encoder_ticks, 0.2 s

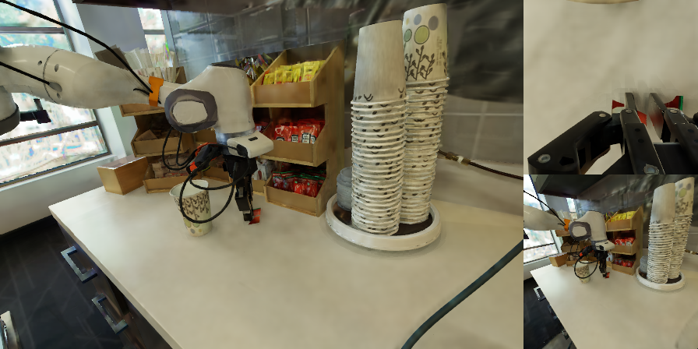R joints -120 -64 99 -116 69 110 2, 571 -93 7, 0 1 -100, 78 63 0, 19. Camera 202 -516 338, 66 64 -38, 66 -74 -12
683,1325,3175,733,2836,3295,2071,19

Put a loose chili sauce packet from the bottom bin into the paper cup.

676,1322,3173,700,2844,3304,2067,19
